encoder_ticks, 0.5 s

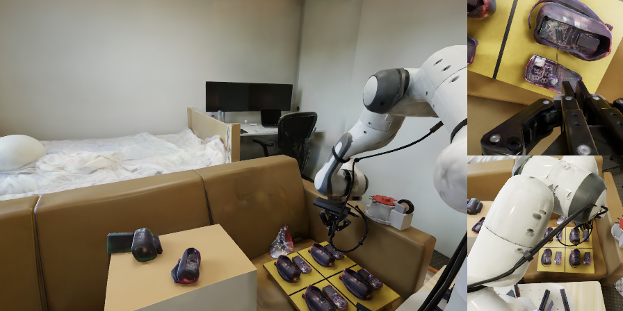R joints -40 59 3 -100 -4 156 44, 495 -359 173, -1 4 -100, 98 21 0, 7. Camera 1 467 776, 81 -52 -28, -54 -84 0
1593,2716,2082,911,2006,3823,2543,7

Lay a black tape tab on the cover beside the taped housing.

1620,2831,2061,1014,1998,3855,2560,0
